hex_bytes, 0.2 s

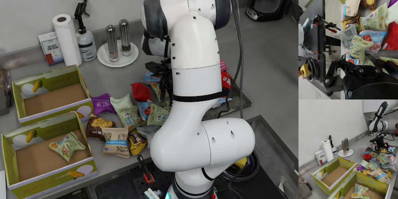R 65 999 818, -14 84 -53, -34 46 82, 88. Camera 1103, -1 76 65, 100 1 0

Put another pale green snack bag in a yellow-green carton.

80180084B800800800000
